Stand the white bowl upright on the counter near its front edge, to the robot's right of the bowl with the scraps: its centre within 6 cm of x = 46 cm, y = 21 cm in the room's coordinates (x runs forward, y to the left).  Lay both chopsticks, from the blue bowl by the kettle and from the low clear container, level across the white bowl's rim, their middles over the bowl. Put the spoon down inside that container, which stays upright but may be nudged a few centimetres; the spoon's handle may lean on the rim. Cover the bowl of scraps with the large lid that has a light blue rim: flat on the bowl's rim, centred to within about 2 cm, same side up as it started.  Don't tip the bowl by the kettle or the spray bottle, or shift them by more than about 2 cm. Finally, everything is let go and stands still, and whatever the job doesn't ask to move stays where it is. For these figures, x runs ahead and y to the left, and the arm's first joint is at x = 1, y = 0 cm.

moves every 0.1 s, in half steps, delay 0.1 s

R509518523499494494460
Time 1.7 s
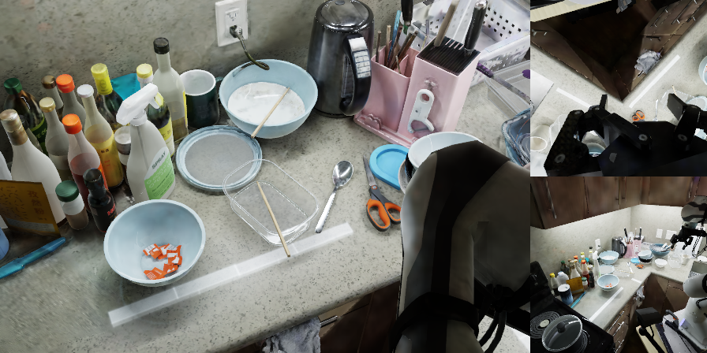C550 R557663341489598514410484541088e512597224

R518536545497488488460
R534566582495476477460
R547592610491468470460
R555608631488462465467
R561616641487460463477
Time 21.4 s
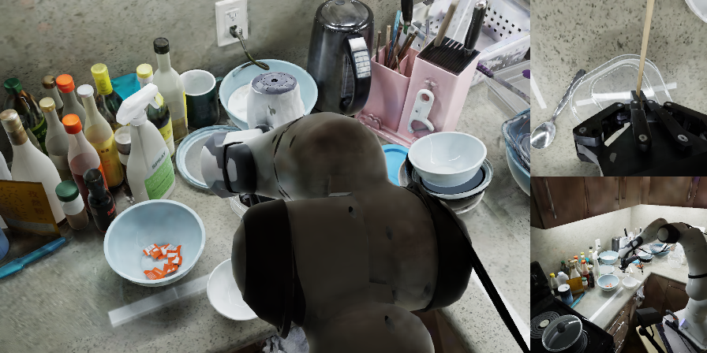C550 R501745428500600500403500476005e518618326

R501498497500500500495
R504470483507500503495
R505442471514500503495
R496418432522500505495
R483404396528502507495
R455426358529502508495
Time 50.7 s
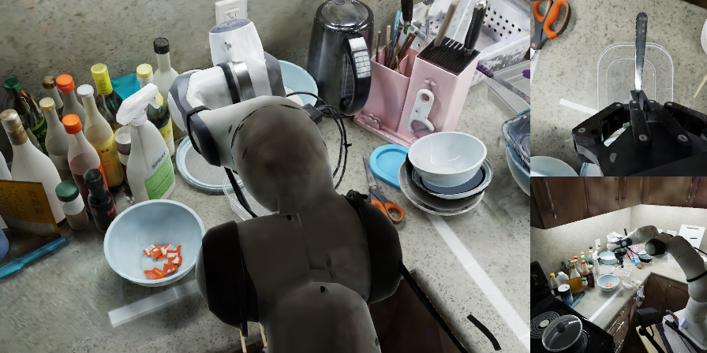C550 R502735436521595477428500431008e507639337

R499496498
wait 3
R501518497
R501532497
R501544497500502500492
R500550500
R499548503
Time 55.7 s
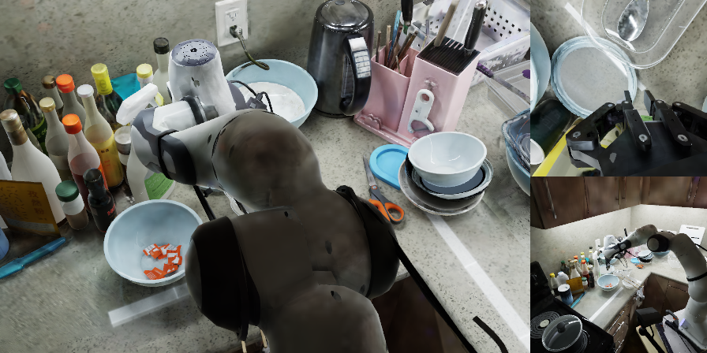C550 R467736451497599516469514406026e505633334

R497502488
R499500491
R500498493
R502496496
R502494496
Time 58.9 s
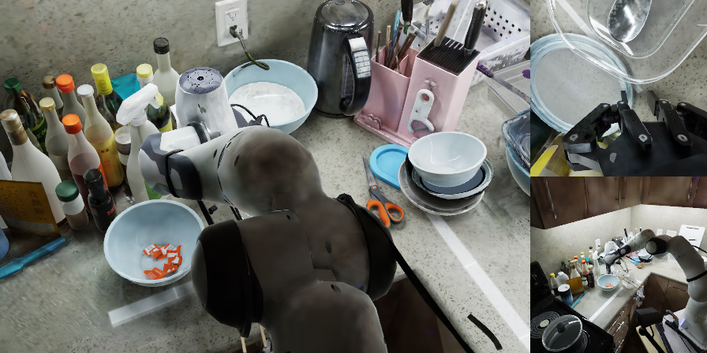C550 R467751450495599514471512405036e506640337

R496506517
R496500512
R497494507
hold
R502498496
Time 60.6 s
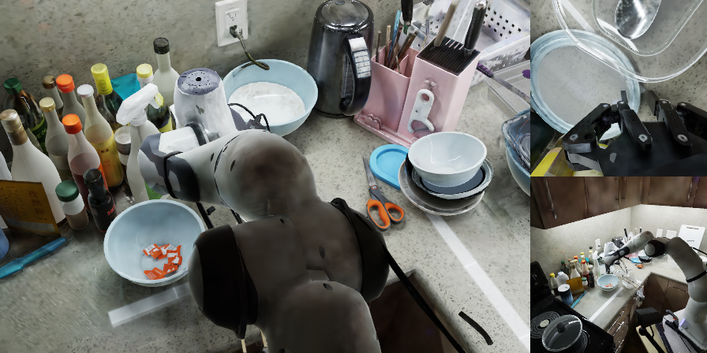C550 R466752452495599516471514405033e505642338

R501496497500500500467
R501498497500500500476
R502498496500500500486
R501500497500500500488
R490478499491500512488
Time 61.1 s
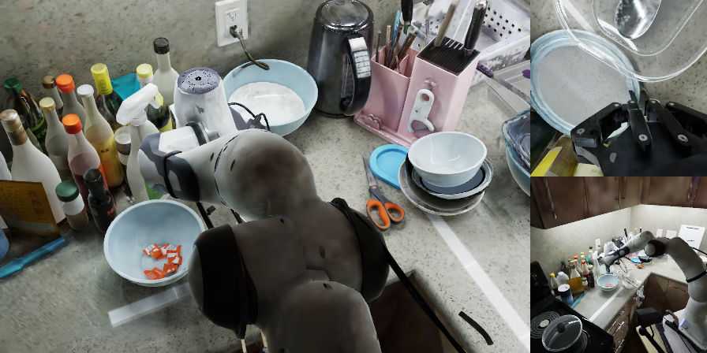C550 R466752452495599516471514405012e505642338

R478456499483500527488
R475432506476500541490
R479418515476498548490
R488412522475496551490
R487416525478496551490
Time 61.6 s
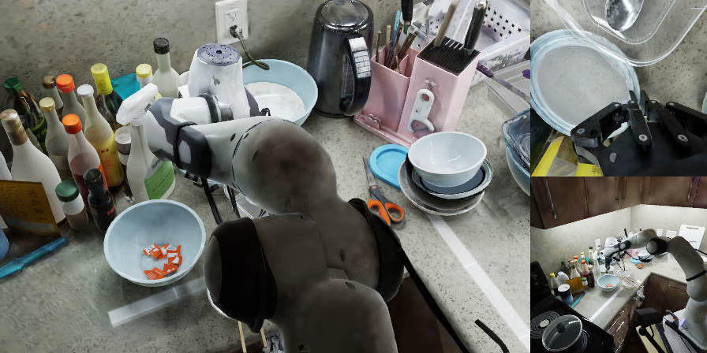C550 R464740450478598501468494406012e510642339

R488424522480496548490
R489432516483496541490
R491438505487496529490
R497438495488496519490
R505448471495496503490
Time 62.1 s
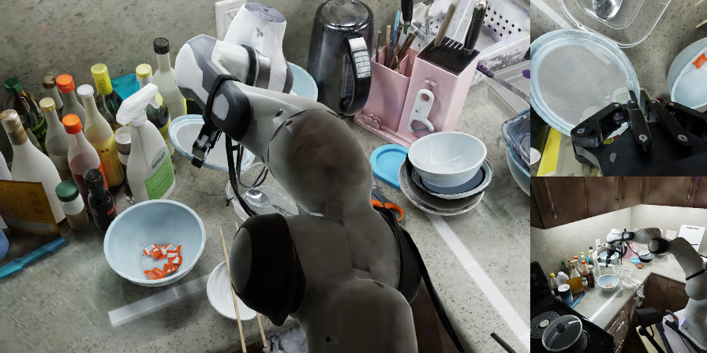C550 R464725448462592488471475408012e515643339

R515454448502496492490
R528470419510496482490
R530482427512498481490
R547494405517498473490
R562510384523500465490
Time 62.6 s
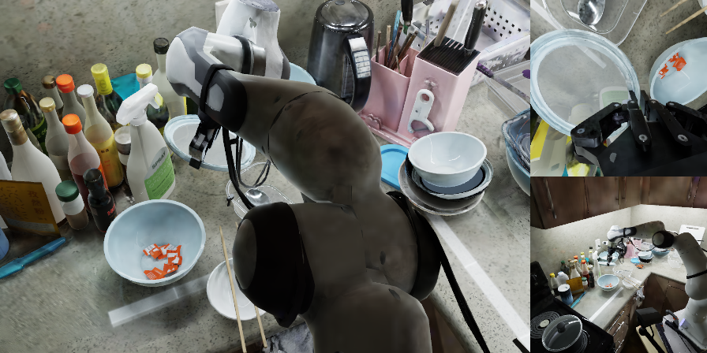C550 R465719439469594489472480406012e517628332

R576520364529500459490
R566516368532500461490
R555520368531500467490
R539524399521500477490
R525510442516500488490
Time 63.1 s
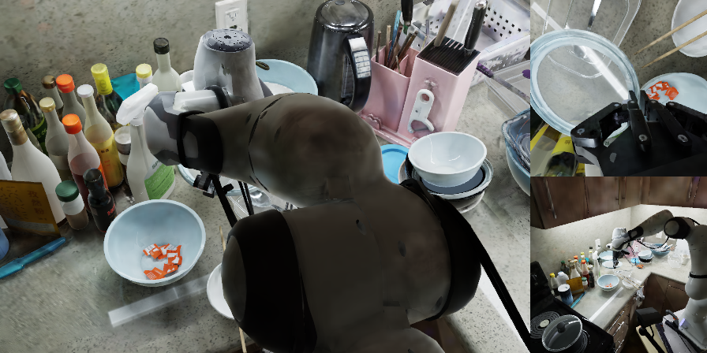C550 R474721420490599504470501404012e516608317

R517498478511500495490
R511494503511500498490
R505494511509500499490
R499496514510500501490
R497498514507500500490
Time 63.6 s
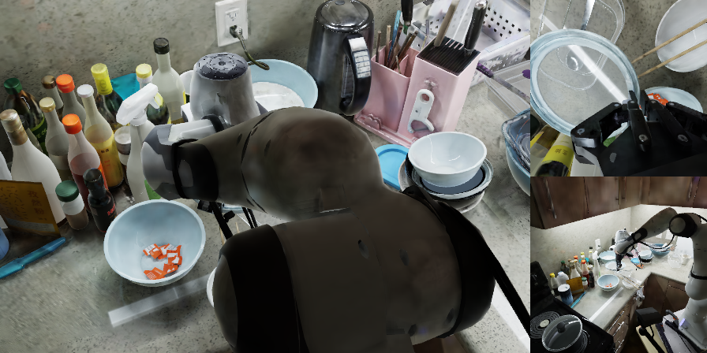C550 R476721416492599507470504405012e515603311

R495498508
R498498504
hold
hold
hold
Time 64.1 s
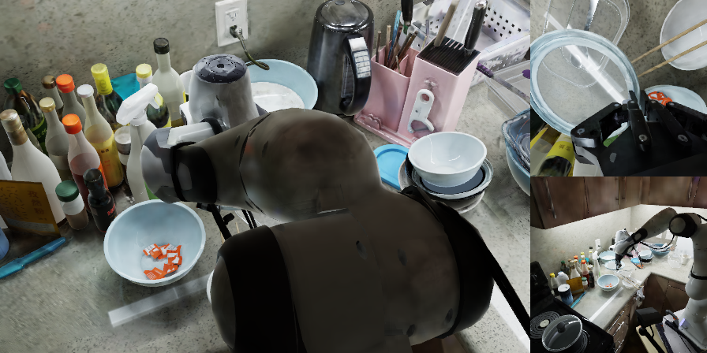C550 R476721417492599509470507405012e515603310

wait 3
R483502476502500499490
R465502451505500497490
R462500446
R453498435505500497490
R452498429508500498490
R453498431508500498490
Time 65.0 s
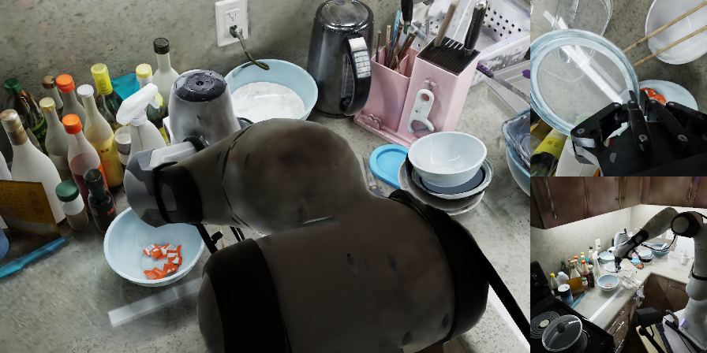C550 R468722409494599512470510405012e512600306

R446502428506500499490
R440504429
R441504435503500498490
R434506439
R431508446
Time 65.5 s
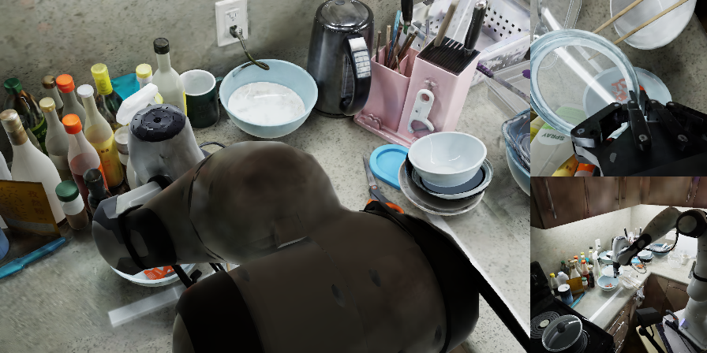C550 R457723397495599515471513405012e509597300

R433510452
R452508468
R462512476
R468516482
R469520484
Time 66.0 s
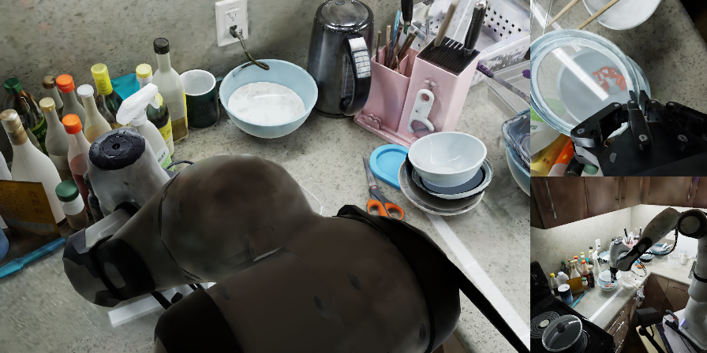C550 R448725389496599516471514405012e506597298

R468522487
R470522490
R472522493
R476522496
R478520499
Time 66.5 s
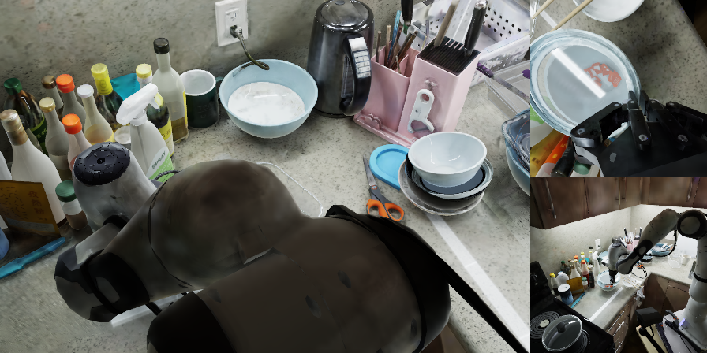C550 R444727386496599516470514406012e505597299

R484522501
R486524504
R490522506
R493518507
R493514507
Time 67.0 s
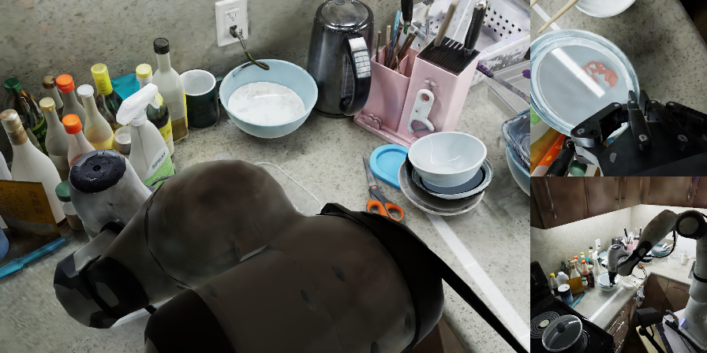C550 R443729385496599516470514405012e504598300

R493510507
R493510507
R493510507
R493508507
R493506507
R494502509
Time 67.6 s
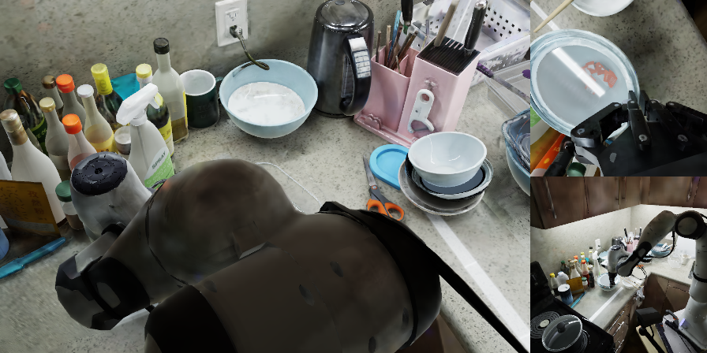C550 R442731385496599516471514405012e504599301

R495500508
R497498507
hold
hold
hold
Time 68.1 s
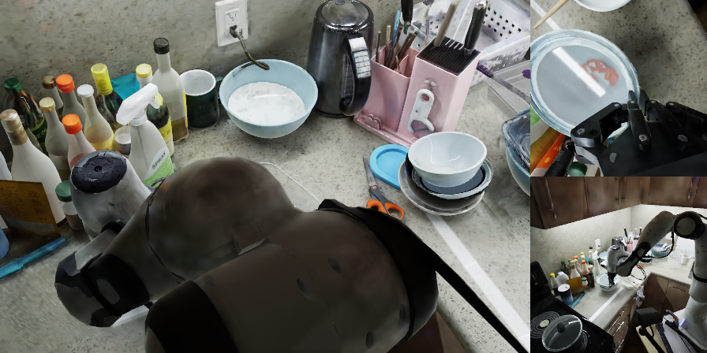C550 R441731387495599516470514405012e504599302

hold
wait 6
R502500496500500500518
R502500496500500500518
R502500496500500500518
R502500496500500500510
